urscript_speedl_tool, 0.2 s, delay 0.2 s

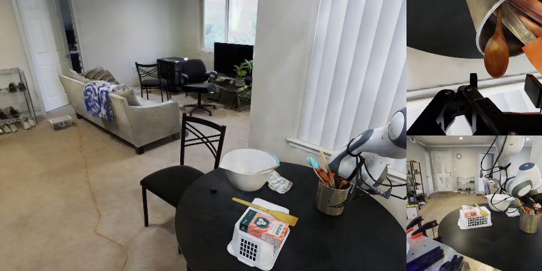R 688 679 1062, 18 72 67, -82 -27 51, 60. Camera 904, 0 41 91, 100 1 0

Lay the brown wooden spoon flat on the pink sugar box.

speedl(in_tool([-0.005, 0.014, 0.077, 0.23, 0.02, 0.10]), a=5)
rq_move(82)
